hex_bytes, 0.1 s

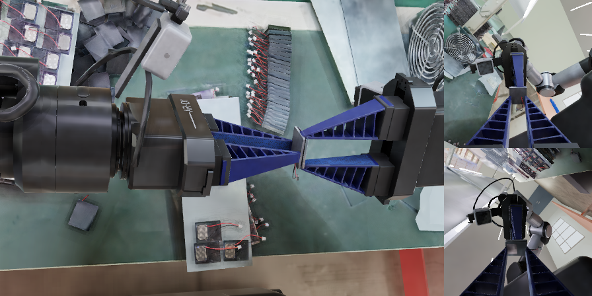R 195 502 73, -100 0 -4, 3 57 -82, 28. L 175 504 72, 100 0 4, 2 -82 -58, 22. Camera 727, 22 97 14, 97 -22 0

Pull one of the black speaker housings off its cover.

7F68017DE800800800C95801807804800800800D82
